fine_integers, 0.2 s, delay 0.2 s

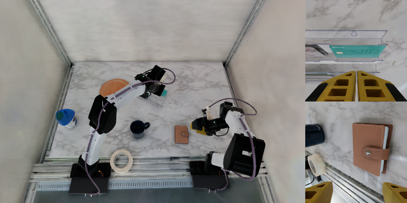R 182 -237 107, 8 68 -73, -7 -73 -69, 54. L 427 -49 132, 45 -29 -85, -53 -85 1, 0. Camera -160 16 970, 51 -3 -86, -2 -100 2
18165,-23689,10651,-23843,1175,-672,5427,42664,-4893,13183,27597,-7840,7924,0

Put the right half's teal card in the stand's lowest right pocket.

18162,-23688,10652,-23842,1178,-664,5481,43187,-5952,10803,28128,-7996,6812,7990
